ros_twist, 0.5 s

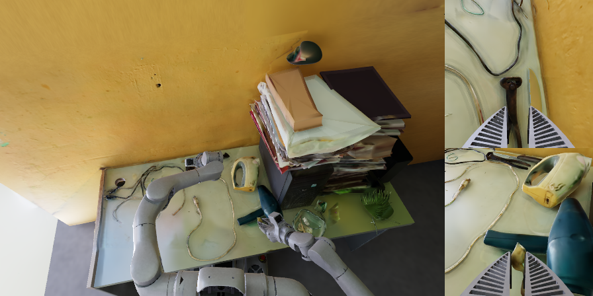R 350 -182 96, 52 39 -76, 58 -81 -2, 19. L 678 175 81, 41 32 -85, 88 10 46, 31. Camera -102 -7 1374, 57 2 -82, 4 -100 0

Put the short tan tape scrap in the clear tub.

right_twist: {linear: {x: 0.033, y: -0.276, z: 0.047}, angular: {x: -0.04, y: 0.07, z: -0.52}}
right_gripper: {position: 0.000}
left_twist: {linear: {x: 0.009, y: 0.006, z: 0.050}, angular: {x: 0.00, y: 0.00, z: 0.00}}
left_gripper: {position: 0.032}
